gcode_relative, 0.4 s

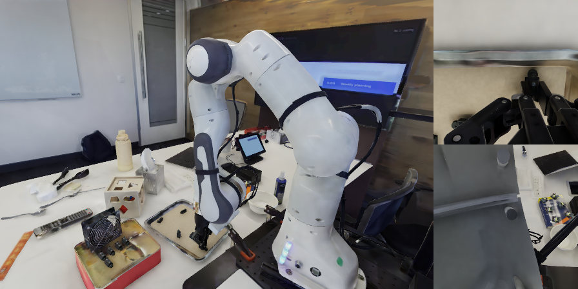R 323 58 22, 0 0 -100, -15 99 0, 15. Camera -131 487 664, 65 -68 -35, -70 -71 6

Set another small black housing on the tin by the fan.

G91 G1 X18.0 Y37.8 Z44.7 A0.0 B0.0 C0.0 S0.0
